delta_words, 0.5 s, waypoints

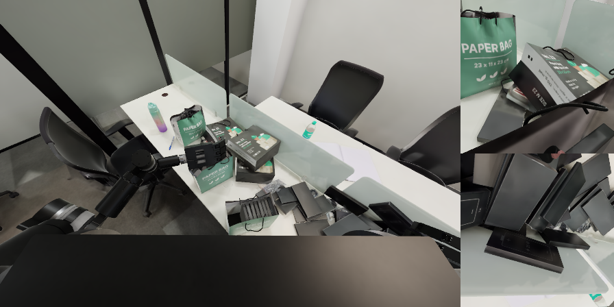R 662 597 -7, -65 76 -7, -10 1 100, 102, tips -35 87 165, 25 196 216, 23 222 191, 23 241 161. L -127 720 517, 43 90 1, -51 25 -83, 93, tips -29 -95 161, 9 -196 199, 3 -218 172, 2 -235 141. Base. Camera 947, 0 81 59, 100 0 0

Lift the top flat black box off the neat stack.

R near 1 tipaway 0t500500499i500500500m500500500r500500500 L up 65 tipaway 0 close 1t500500500i497503498m498501499r498501499 B500500499
